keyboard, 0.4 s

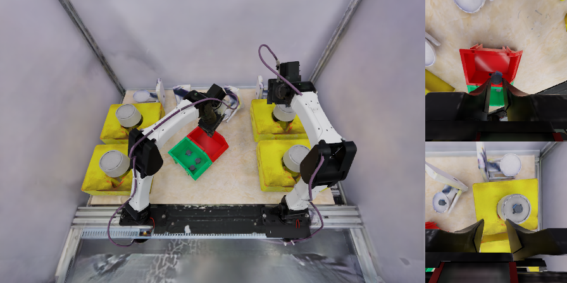R 266 633 568, 10 71 69, 100 -6 -8, 53. L -36 718 460, 19 95 25, 79 1 -62, 25. Camera 857, -3 87 49, 100 3 0

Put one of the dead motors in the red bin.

R> a10 f18 w103 i8 q3 l1 L> d3 f33 s3 e1 x25
